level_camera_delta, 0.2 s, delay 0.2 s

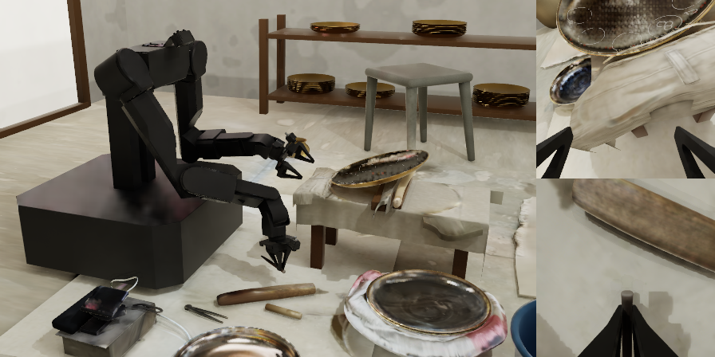R 39 910 1676, 10 98 -18, -82 -2 -57, 9. L 130 682 1974, 85 42 -31, -46 30 -84, 99. Camera 963, 0 34 94, 100 0 0

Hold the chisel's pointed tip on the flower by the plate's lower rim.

R510381500504475460491 L493443460484524519481
